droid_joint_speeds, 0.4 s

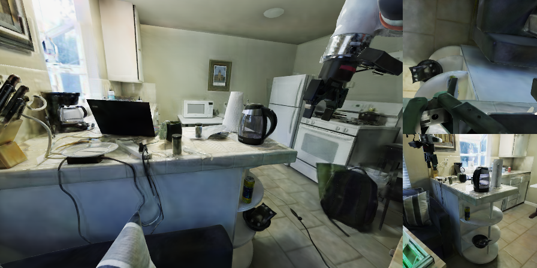R joints 9 -42 1 -142 6 107 16, 352 86 218, 10 12 -99, 14 98 14, 87. Camera 134 617 293, 82 -49 -28, -50 -86 4

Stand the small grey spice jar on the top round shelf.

[0.48, 0.75, -0.25, 0.28, -0.26, 0.96, 0.08, 0.00]
